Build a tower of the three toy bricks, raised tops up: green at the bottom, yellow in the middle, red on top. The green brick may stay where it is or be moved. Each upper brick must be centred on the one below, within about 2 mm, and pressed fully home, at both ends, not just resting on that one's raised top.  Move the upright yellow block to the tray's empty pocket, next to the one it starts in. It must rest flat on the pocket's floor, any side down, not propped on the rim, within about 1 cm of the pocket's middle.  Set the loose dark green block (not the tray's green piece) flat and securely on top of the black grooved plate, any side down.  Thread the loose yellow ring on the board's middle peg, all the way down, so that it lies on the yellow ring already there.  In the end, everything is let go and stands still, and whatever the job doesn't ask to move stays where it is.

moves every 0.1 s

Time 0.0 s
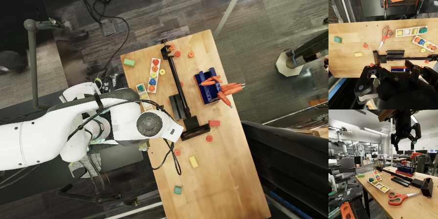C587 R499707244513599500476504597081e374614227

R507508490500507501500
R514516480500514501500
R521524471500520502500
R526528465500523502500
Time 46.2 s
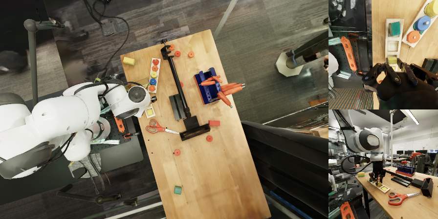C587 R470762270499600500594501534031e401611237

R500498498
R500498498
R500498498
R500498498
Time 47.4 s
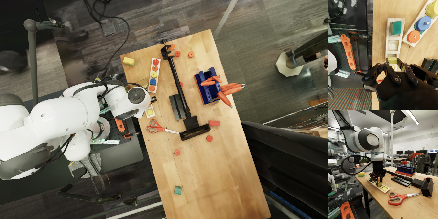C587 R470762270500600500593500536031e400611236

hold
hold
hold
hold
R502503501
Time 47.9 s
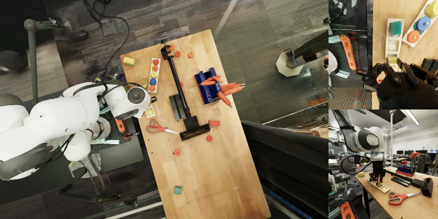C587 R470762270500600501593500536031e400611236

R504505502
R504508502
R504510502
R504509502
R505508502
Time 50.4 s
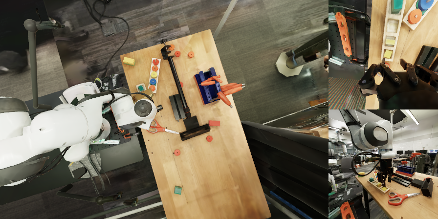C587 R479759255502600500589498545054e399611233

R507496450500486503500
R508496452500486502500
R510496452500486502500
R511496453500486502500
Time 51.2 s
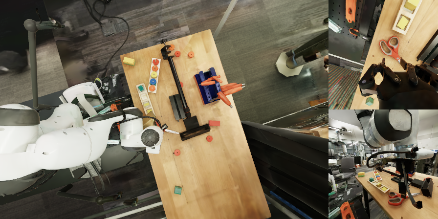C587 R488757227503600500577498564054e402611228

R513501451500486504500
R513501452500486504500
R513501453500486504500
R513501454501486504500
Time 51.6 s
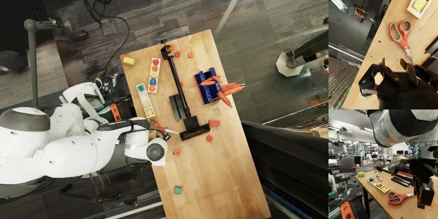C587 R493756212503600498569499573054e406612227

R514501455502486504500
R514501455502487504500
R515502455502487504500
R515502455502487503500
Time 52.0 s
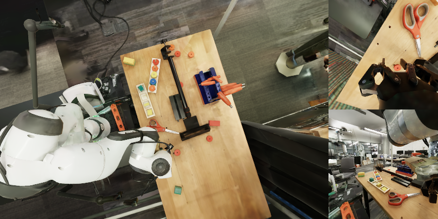C587 R497756200502600498561500579054e411613226

R515502455502486503500
R515502455502486503500
R515501455502486503500
R516501455502486503500
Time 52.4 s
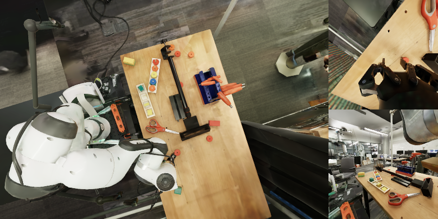C587 R502756184502600498551501586054e419615224

R517501455502486503500
R517501456503487503500
R518501456503487503500
R518501456503486503500
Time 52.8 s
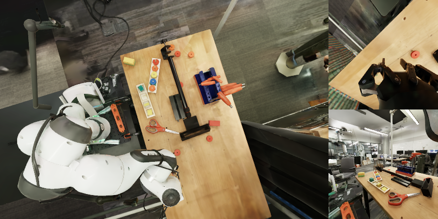C587 R506756170501600497541502591054e427618222

R519502456503486502500
R520502457503486502500
R520502461503487501500
R519502467503488501500
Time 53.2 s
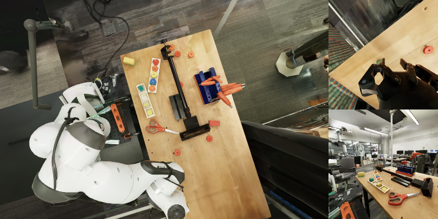C587 R510755156501600497531503595054e434622219

R517502474504489501500
R513502485504492501500
R512501489504493501500
R511501492504494501500
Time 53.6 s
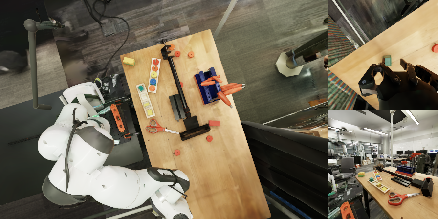C587 R513756149500600497526503597054e438625216

R511500493504494500500
R509500493504495500500
R508500494504495500500
R508500496504495500500
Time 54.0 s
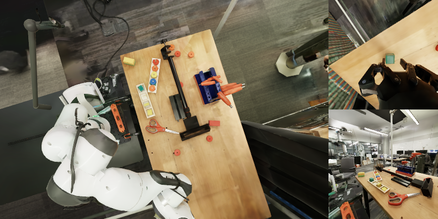C587 R515756145499600497523503597054e440627214

R508500496504495500500
R508500497504495500500
R507499499504496500500
R506499502504497499500
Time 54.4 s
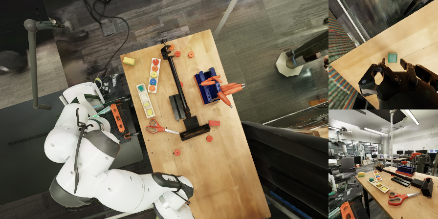C587 R516756143499600496521504598054e441628213

R505499505504497499500
R504499506504497499500
R504499507504497500500
R504499507504497500500
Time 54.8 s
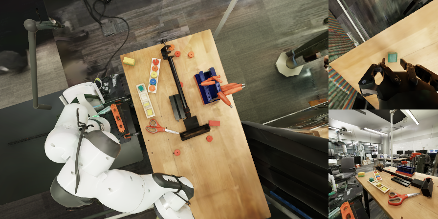C587 R516756143499600498521502598054e442628213

R503499505503497500500
R503500503
hold
hold
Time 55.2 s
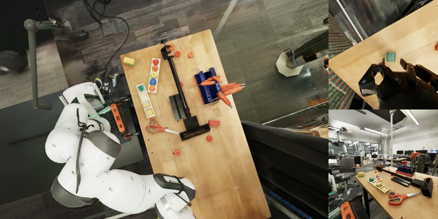C587 R517756144500600500519500598054e442629213

hold
hold
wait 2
R500510499500500500508
R501520499500500500508
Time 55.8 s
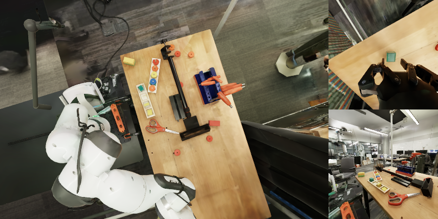C587 R517756144499600500518500598057e442629213

R501526499500500500505
R502529497
R503524494
R504519493498500498500
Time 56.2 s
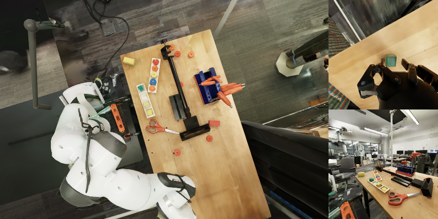C587 R516764145497600502518498598062e446632212

R504511493498500497500
R504505494498500497500
R504501494497500497500
R503500494497500498500
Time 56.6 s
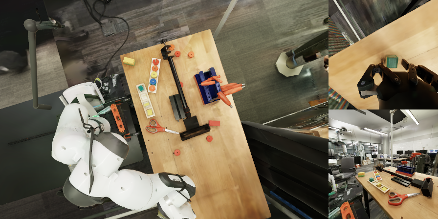C587 R516766145498600502518498598062e447633211

R503500495498500498460
R503500495498500498460
R502501496498500498460
R500501497499500499460
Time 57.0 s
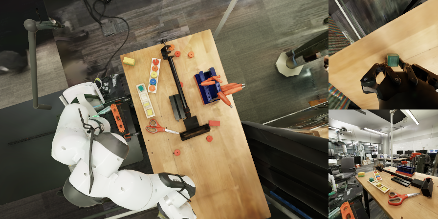C587 R517766144499600501518499598039e447633211

R499501499499500500460
R498502500500500500462
R498502501500500500463
R498502501500500500463
R498502501
R498502501
R498502501
R498501501
R498489501
R498477502
R498467511500499500490
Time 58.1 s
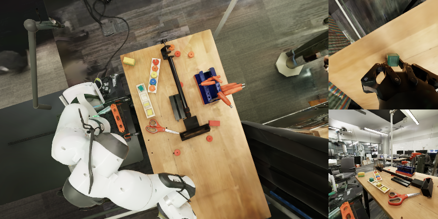C587 R518765143500600500518500598037e446633211

R497458520500498500490
R495461535500497501490
R493468548501497502490
R490476555501497503490
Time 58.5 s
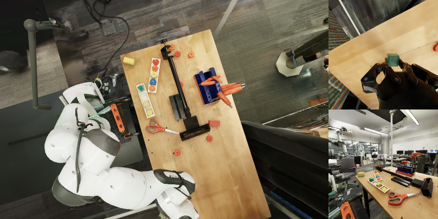C587 R520758149502600499514501599037e442628214

R489481557501497503490
R489483555501497503490
R490483553500497502490
R492483552500497501490
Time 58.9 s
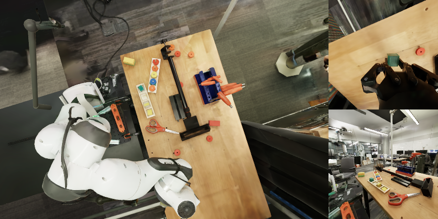C587 R518756166500600501507499600037e436623220

R493483551499497500490
R493483551499498500490
R493483551499498500490
R493484551499498500490
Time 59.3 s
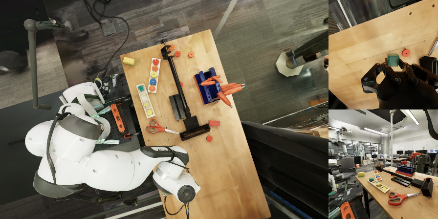C587 R518754181500600501501499600037e431620224

R494484550499497500490
R494484549499497500490
R494484549499497500490
R494484548499498500490
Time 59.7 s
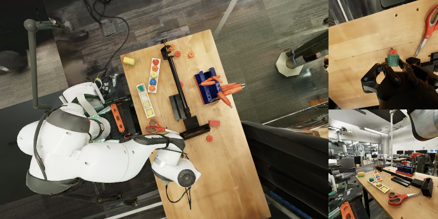C587 R518752196500600501495499600037e427618227

R494484548499498500490
R494485548499498500490
R494486548499498500490
R494488548499498500490
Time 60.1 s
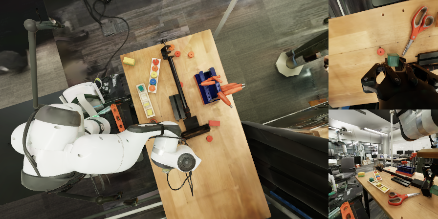C587 R518750211500600501490499599037e423616229

R494490547499498500490
R495491546499497500490
R495491546499497500490
R496492546499498500490
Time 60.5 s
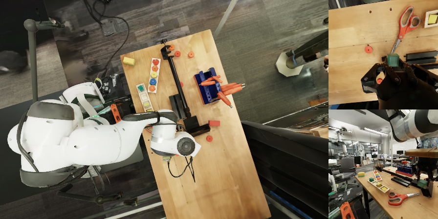C587 R517750226499600501484499599037e421615232

R496493546499498500490
R496495546498498500490
R496497545498498500490
R497498545498498500490
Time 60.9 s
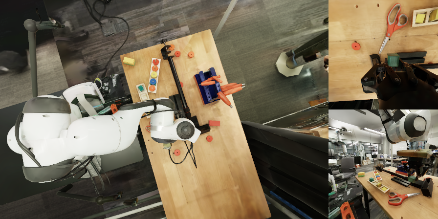C587 R516750241499600501478499598037e421615235

R498499544498498500490
R499501544498497500490
R500503544498497500490
R501506543498498500490
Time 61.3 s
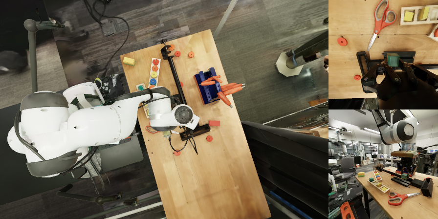C587 R515751255500600501473499596037e421615238

R502508539498498500490
R504507529
R506510519
R507513511498502500490
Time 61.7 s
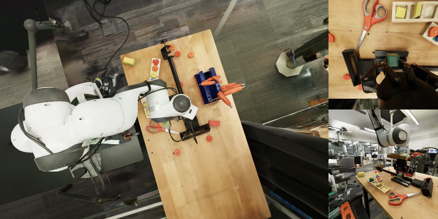C587 R514754264500600502469499595037e424616240

R507514507498503500490
R507514506498503501490
R506510505498503501490
R507508504498503500490
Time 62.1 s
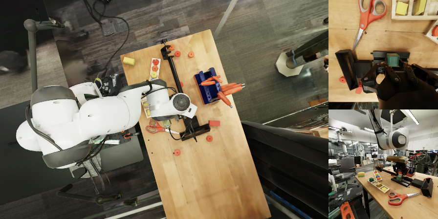C587 R514759265500600501469499595037e427618242

R507506503499503500490
R506506503499503500490
R505507502499503501490
R505506502499503501490
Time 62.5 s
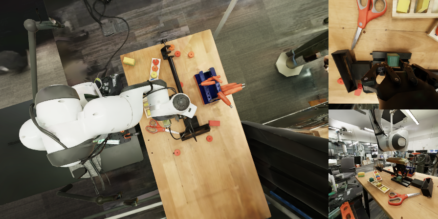C587 R514762265500600501469499595037e429619242

R505503502499503501490
R506500503499503500490
R506499503499503500490
R506499503499503500490
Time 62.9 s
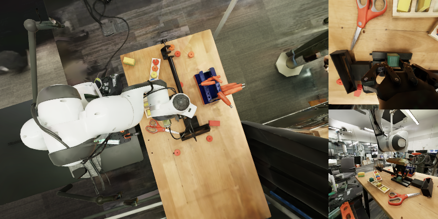C587 R515762265500600501469499595037e430619243

R505499502499503501490
R504499502499503501490
R503499501
hold
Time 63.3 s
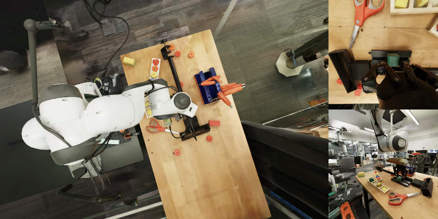C587 R516762267501600501471499596037e430620243

R499499497
R497499496
R497499497
R498499498
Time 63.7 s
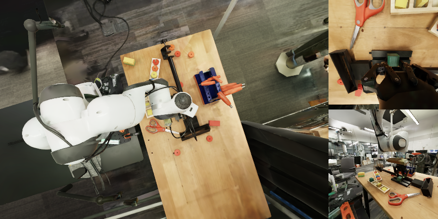C587 R516762266500600500472500596037e431620244

R498499499
hold
hold
hold
hold
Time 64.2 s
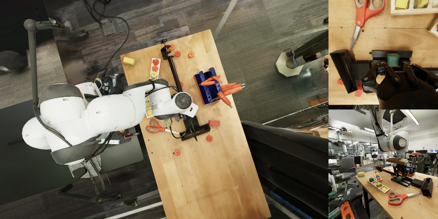C587 R516762266499600500472500596037e431620244

R499499500500500500521
R499499500500500500521
R499499500500500500521
R499499500500500499513
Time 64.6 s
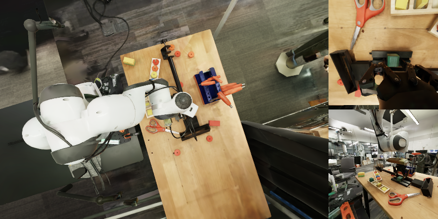C587 R516762266499600500472500596052e431620244

R500499500500500499505
hold
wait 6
R499488500
R500476500
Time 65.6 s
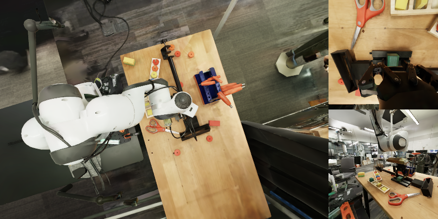C587 R516761266500600500472500596057e430619243

R509468496500501500500
R515464492500503501500
R526473486500505502500
R537483483500506502500
